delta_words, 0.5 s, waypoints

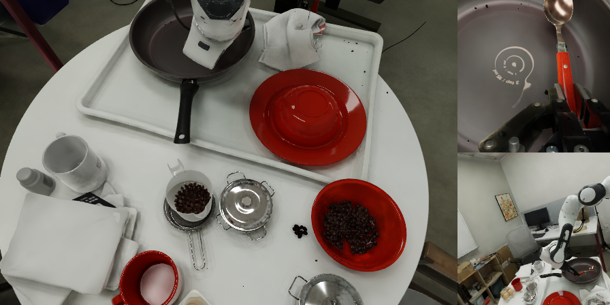R -25 514 571, -5 78 62, 96 -13 24, 16. Camera 584, -1 89 45, 100 1 0

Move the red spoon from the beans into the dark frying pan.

R left 1 down 41 tipaway 0 close 16
